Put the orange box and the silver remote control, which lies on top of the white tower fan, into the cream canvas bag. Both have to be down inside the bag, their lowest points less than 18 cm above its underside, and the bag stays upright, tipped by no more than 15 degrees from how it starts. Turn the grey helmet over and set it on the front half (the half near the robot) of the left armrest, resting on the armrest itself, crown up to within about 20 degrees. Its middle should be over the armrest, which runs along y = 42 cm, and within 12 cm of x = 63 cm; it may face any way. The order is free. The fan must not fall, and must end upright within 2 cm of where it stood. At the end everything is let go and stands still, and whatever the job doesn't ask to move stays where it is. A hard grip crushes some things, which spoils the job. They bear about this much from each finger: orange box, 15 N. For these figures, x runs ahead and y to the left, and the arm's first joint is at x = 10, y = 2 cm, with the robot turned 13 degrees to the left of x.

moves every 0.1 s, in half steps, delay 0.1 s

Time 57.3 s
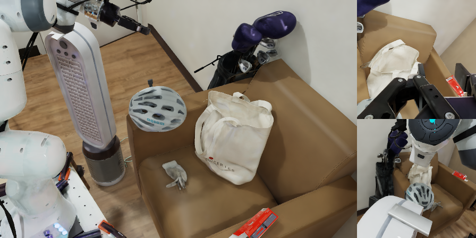C546 R471656507590536477497450413046e405582415

R438480560498490532500
R427480565496490537500
R444482557497490529500
R442480555498490530500
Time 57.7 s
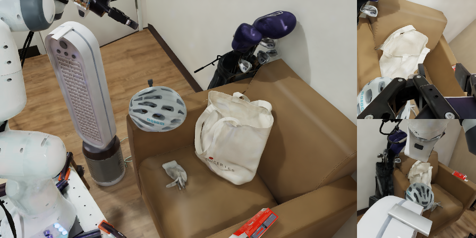C546 R460654513585549479507451413046e404582415

R438482554498488530500
R426482557496486535500
R446484551497488527500
R444484551497488529500
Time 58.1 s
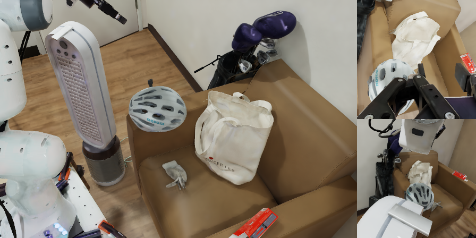C546 R449652518578560482517452414046e403582415

R440486551496486533500
R430486554494484535500
R424486557494482537500
R420488558494482539500
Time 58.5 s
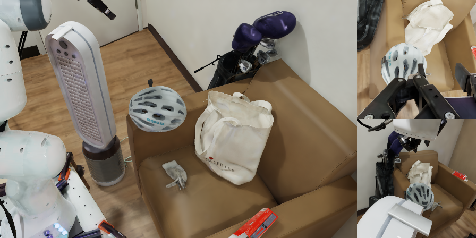C546 R438650522569571486529455416046e402582415

R426492557494482537500
R426496557492480539500
R426498557493480541500
R434498556492480537500
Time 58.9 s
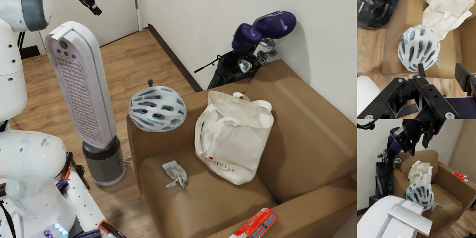C546 R424649526557582490544460420046e401583416

R432500554492478539500
R428502555493476543500
R441502549494480537500
R441504549492478539500
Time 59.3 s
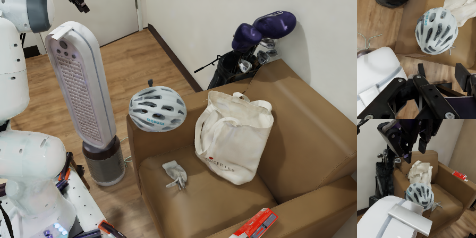C546 R411649530542590492558466426046e401586419

R435508550491474545500
R431516550490472552500
R437520550490472552500
R463518543492478539500
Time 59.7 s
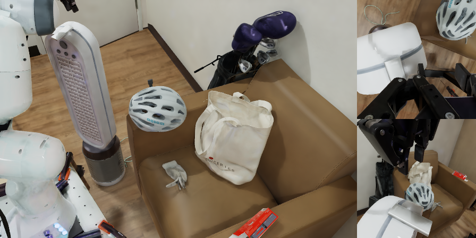C546 R398650533525596491571476434046e402589422

R473522541492480539500
R478524537492480537500
R480524535492482537500
R494518533495486529500
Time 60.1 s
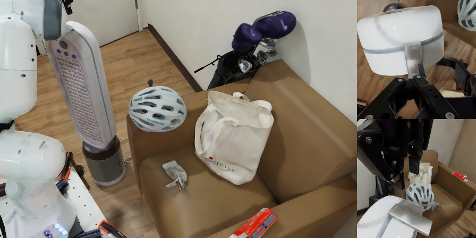C546 R391653535510599487580485442046e403595427

R500518530497488527500
R505518528499490526500
R507516525499490524500
R509516523497490525500
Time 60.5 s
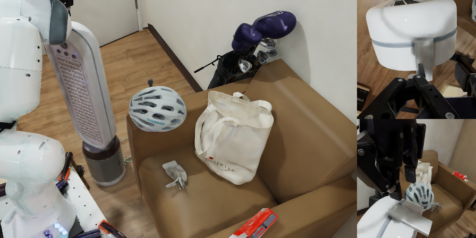C546 R388656536500599484584491446046e405599430

R509516523497490523500
R509518523499490524500
R509516525500492520500
R513510523500494516500
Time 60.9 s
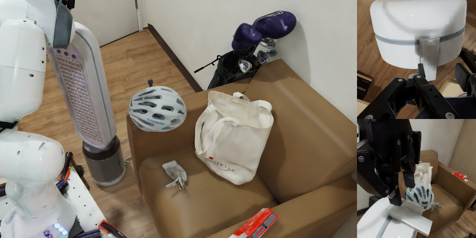C546 R387659536494598481586496449046e406602432

R517504522501496512500
R514502520503496512500e510530517
R514500520503496510500
R516500520503496508500
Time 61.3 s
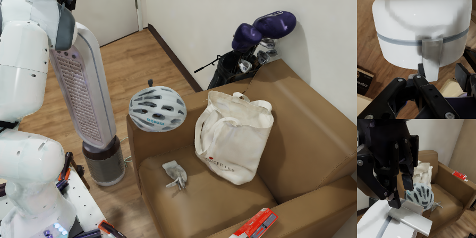C546 R387660536490598480586498450046e406605434

R520500520505498505500
R518498518504500504500e507514507
R514494513
R507490509
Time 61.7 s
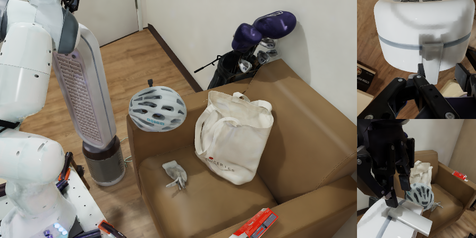C546 R388661538487597480587501451046e407607435

R502490504
R498494498
hold
hold
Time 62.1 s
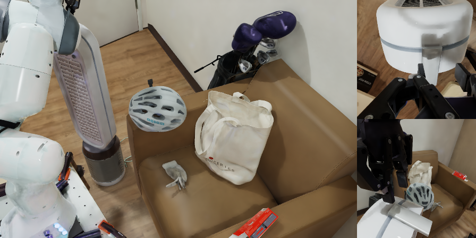C546 R389660539487597482587503451046e408608436

hold
hold
hold
hold
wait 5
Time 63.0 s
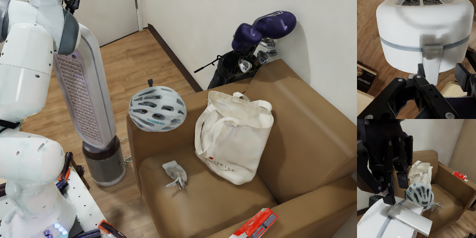C546 R389660539487597481587502451046e407608436

hold
hold
hold
hold
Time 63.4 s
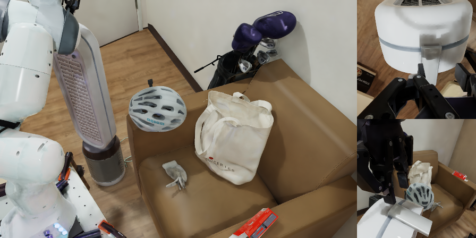C546 R389660539488597481587502451046e407608435

hold
hold
hold
hold
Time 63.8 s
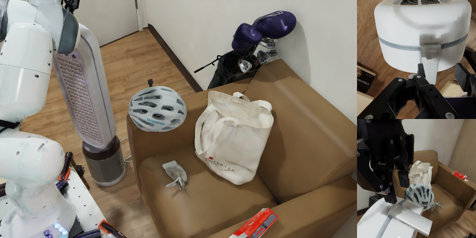C546 R389660538488597481587501451046e407607435

hold
R498500504
R498500504
R496506500
R494510499502498502500
R491514493
R493514489502498500500
R492512485
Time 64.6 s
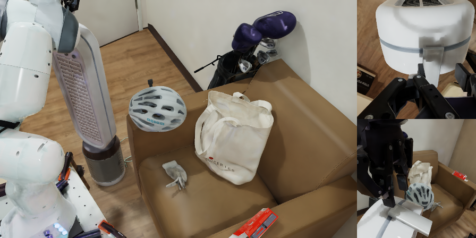C546 R388662539489598482587501451046e408606434

R492510483500498502500
R490508481
R488510481500498502500
R486510482502498502500
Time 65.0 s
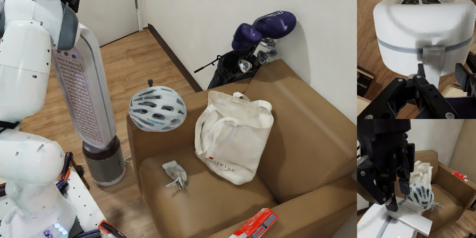C546 R388664538490598483588500452046e409603432

R486510482
R484510482502496504500
R486508482
R486510484
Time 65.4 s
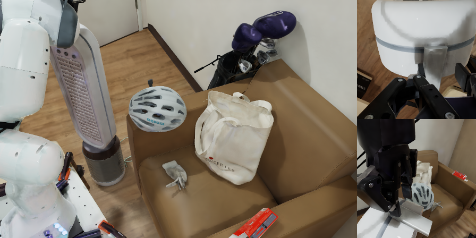C546 R387666536491598484588500453046e410600430

R486510485
R487512489
R487512491
R487508493
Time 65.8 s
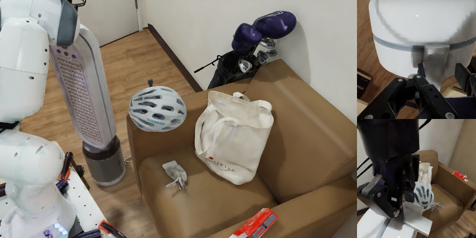C546 R386669535491598484589500454046e411598429

R487506495502498504500
R487506495
R490508497
R490508497
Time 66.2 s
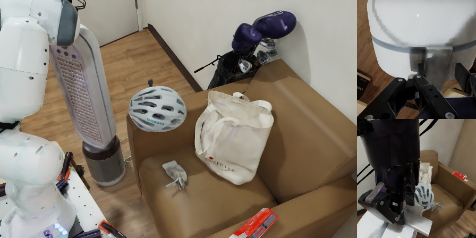C546 R386671534492598484589500454046e411597428

R492508499
R500500500500500500500
hold
hold
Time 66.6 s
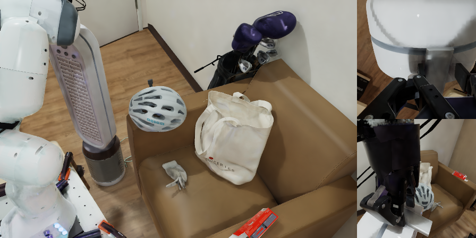C546 R386672534492598484589500454046e411597428

hold
R496500498500498502500
R492500499500498504500
R492500499500498504473
R492500499500498504473
R494502499498498504476
R496504498498498504485
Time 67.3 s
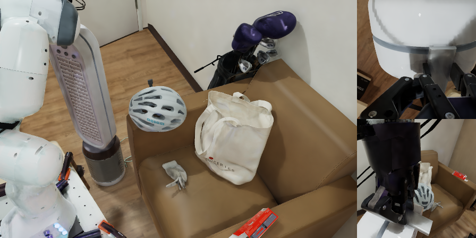C546 R385672534491598484589501454033e411597428

R496504498498498504486
R496504498498498502486
R496504498
R496504500
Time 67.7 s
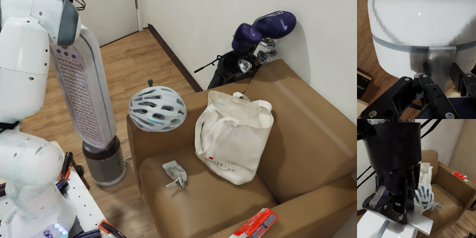C546 R385672534490598484589501454033e412597428

R496504500
R496504500
R500480500
R502458498
R506436497
R508416501
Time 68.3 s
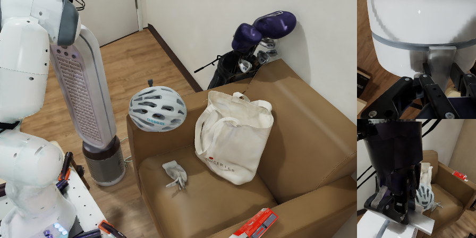C546 R385671533490598483589501455033e412597428

R508426503
R506446503
R504464504
R502474502
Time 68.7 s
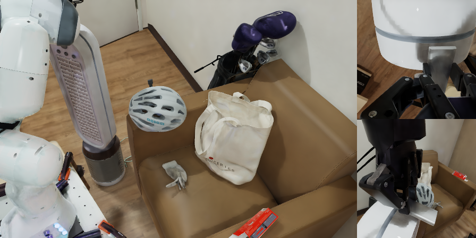C546 R386664533490598483589501455033e411597428

R502476502
R500476502
R500478502
R500484502
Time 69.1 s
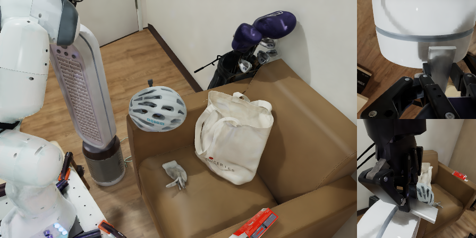C546 R386663533490598483589502455033e411597428

R500492500
hold
hold
hold
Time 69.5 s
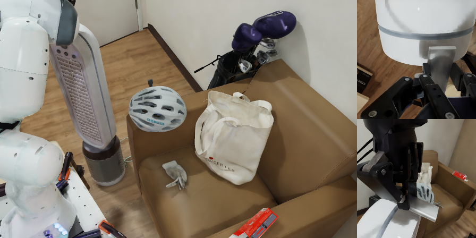C546 R386661534489598483589502455033e411597428

hold
hold
hold
hold
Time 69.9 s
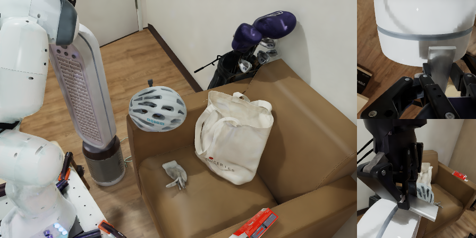C546 R386661534490598483589502455033e411596428

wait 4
R529500493502504498490
R559498485504508498490
R584496480505510495490
R575496483506510497490
R576496481508510497490
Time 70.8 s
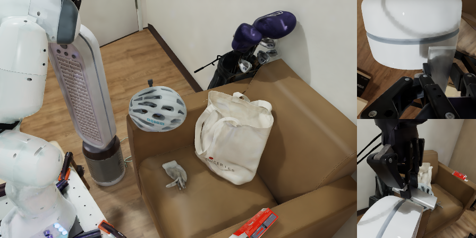C546 R394660532491598484588500452033e413594425

R576498479507510495490
R582498478507512495490
R566500480507510495490
R568500482507510495490
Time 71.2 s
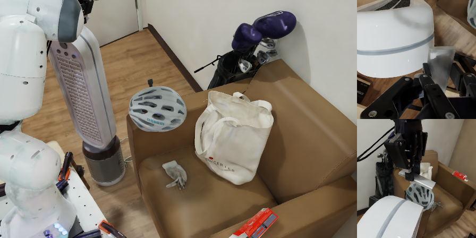C546 R406659529493599486585499447033e417589420

R572500481507510495490
R580500479509510495490
R565500484508508497490
R566502482508508497490
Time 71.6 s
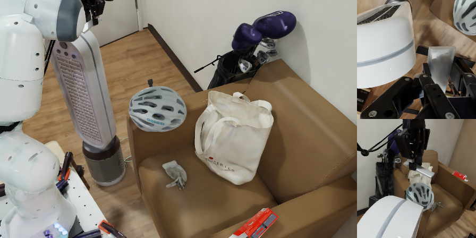C546 R418659527494599488581498442033e419586416

R568504482507510495490
R578508481509510495490
R561506485507508495490
R564508482507508495490
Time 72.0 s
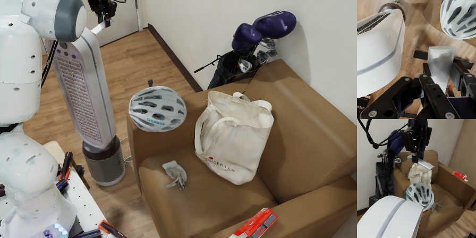C546 R430659523496599490578497438033e422583412

R566510482509508495490e520482465
R576514481509510495490e522482465
R563512485509506495490
R567514484509506493490
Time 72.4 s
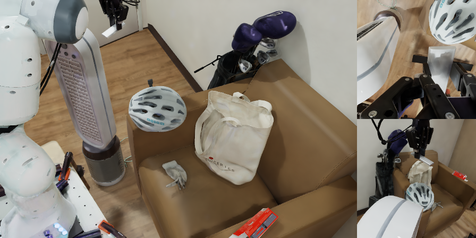C546 R442660520497600492574497433033e424581408

R567516484509506493490
R574518481509508491490
R561516485507506491490
R566518482507506491490
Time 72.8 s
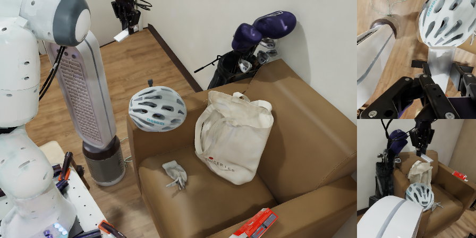C546 R453662516498600495570498429033e426580405

R568522482507506491490
R578524479507506489490
R565520484507504489490
R567522484507504489490
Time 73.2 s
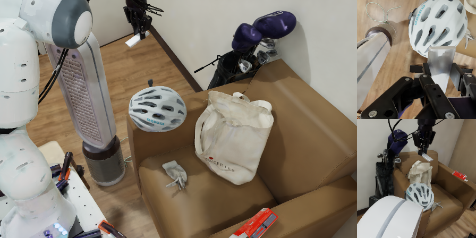C546 R464665513500600496567497425033e428579403

R569522484507506489490
R578526481507506489490e526500481
R563520487507504491490e524500483
R565522486507506491490
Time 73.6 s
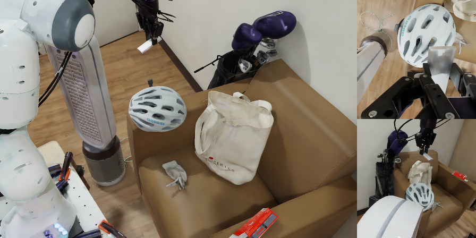C546 R475669508503600498563496422033e430579401

R567524490509506493490
R573528489509506491490
R560526495507504493490
R564528497507504493490
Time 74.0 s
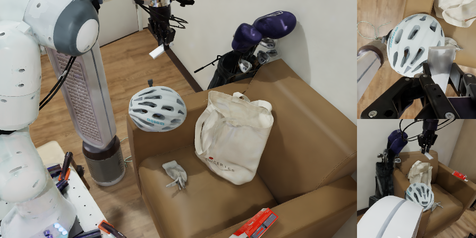C546 R486671504506600500559496419033e433579399

R568530498507506491490
R580534497507506491490
R564532501507504493490
R567536502507506493490
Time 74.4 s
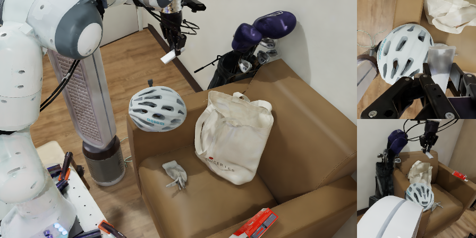C546 R497674500509600501555496416033e436580397

R571540504507506493490
R579544501507506491490e550530500
R565538506507504493490e546528501
R568540510507506495490
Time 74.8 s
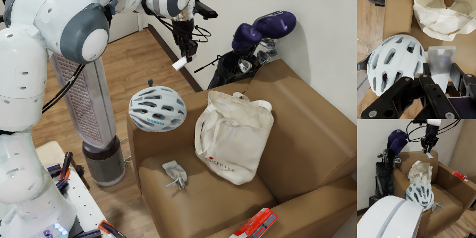C546 R508678495511599501551495414033e439582397

R570542514509508495490
R579546517509510493490
R565538521509508493490
R569544522509510493490
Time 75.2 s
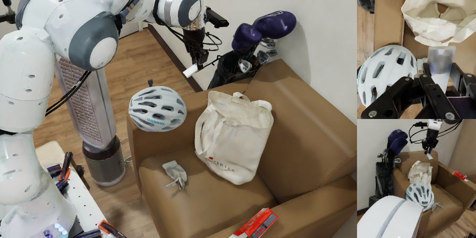C546 R517684492513599502548496412033e444584396

R573548522509510493490
R583554519509512493490
R569546522509510495490
R571552524509510495490
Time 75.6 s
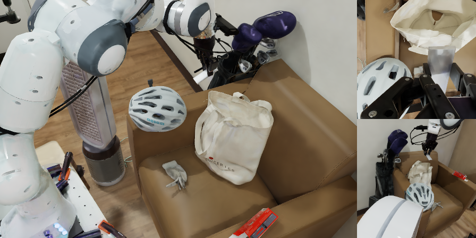C546 R527689489516599503544496410033e448588397

R573556524509510493490
R581560523509510493490
R568552526509508493490e554562510
R571556526509510493490e554568510
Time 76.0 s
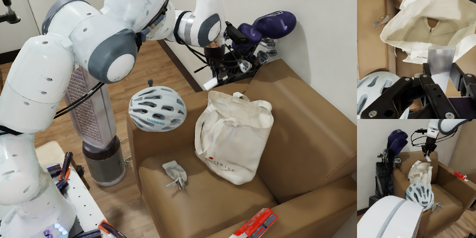C546 R537696487518598504540497408033e453593398

R573560526509510493490
R577562525511510495490
R568554528509510495490
R564552527509510495490
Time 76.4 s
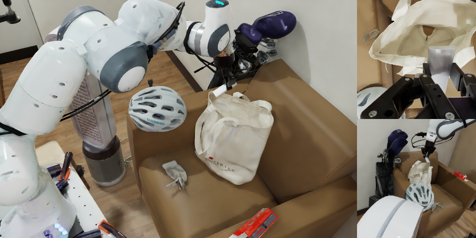C546 R546703485520598504536497407033e459599399

R558546528509508495490
R552542528509508495490
R545538527507506495490
R541534527507506495490
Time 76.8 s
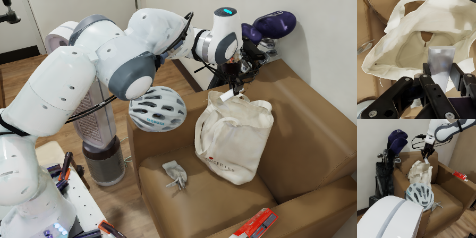C546 R553708484521598505533498406033e462605400

R535530528507506495490
R532526529507504495490
R529526527507504493490
R527526525507504493490
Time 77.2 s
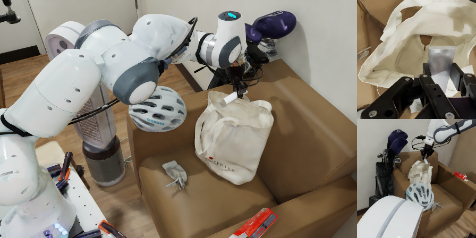C546 R557711484522597506531498405033e464609401

R527526525505504495490
R523524525505504495490
R517520526505504495490
R513518527505504495490
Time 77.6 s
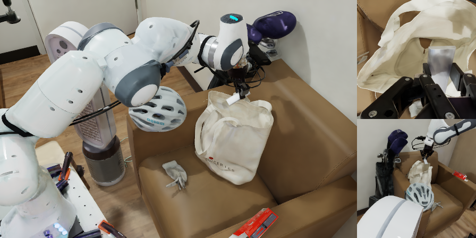C546 R559712484523597506531499405033e465611401

R511514527505502495490
R509514527505502495490
R509514527506502497490
R505514524
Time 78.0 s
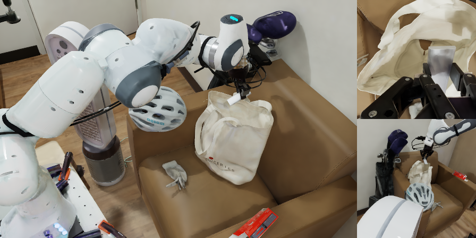C546 R560713485524597506530499405033e465612401

R502512520
R503506512
R503500506
R500496500
